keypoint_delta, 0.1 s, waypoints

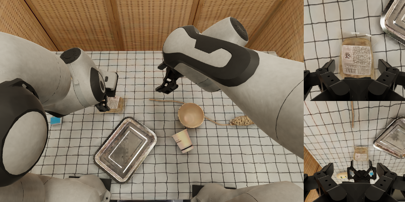R 31 634 349, -54 84 6, -10 0 -99, 85. L -183 804 336, 17 99 -2, -9 0 -100, 85. Camera 866, 1 93 38, 100 -1 0

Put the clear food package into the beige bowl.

R500500500500500500500500500 L501542501500499495502499504
